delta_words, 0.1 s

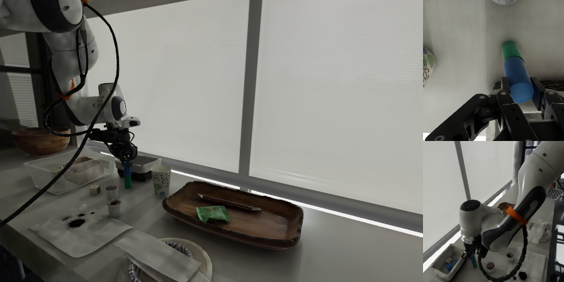R -361 331 917, 8 98 18, -92 1 39, 30. Camera 445, 1 23 97, 100 -4 0

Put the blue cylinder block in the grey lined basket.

R up 3 near 1 tipaway 0 close 30
